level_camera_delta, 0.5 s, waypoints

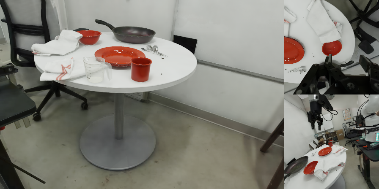R -467 -49 1017, 9 94 33, -61 -21 76, 66. Camera 357, 4 52 85, 100 -7 0

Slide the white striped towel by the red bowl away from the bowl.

R557624574484481498474
